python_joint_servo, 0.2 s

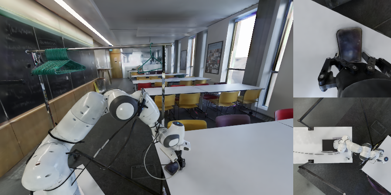R joints -24 44 4 -104 -3 149 0, 603 -219 0, 1 1 -100, 31 95 1, 88. Camera -22 -540 721, 70 66 -29, 68 -73 -3
arm.servo_j([-0.418, 0.772, 0.073, -1.819, -0.054, 2.603, -0.008])
arm.gripper.move(0.088)

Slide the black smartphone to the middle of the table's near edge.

arm.servo_j([-0.379, 0.739, 0.049, -1.864, -0.040, 2.604, 0.090])
